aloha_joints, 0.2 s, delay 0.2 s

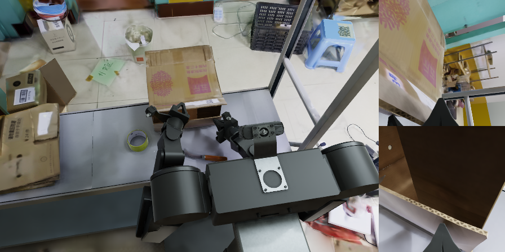R joints -3 7 33 -95 -7 -6 21, 428 4 81, 84 44 -30, 47 -88 1, 0. L joints 4 -13 -12 138 76 55 -25, 394 145 277, 91 -37 -20, 5 -39 92, 0. Camera -194 203 1113, 51 -7 -86, -15 -99 0
[0.073, -0.234, -0.205, 2.406, 1.331, 0.964, -0.445, 0.00, -0.045, 0.123, 0.578, -1.659, -0.115, -0.109, 0.371, 0.00]

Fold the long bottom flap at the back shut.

[-0.012, -0.227, -0.224, 2.379, 1.320, 0.876, -0.376, 0.00, -0.090, 0.117, 0.562, -1.600, -0.145, -0.088, 0.327, 0.00]
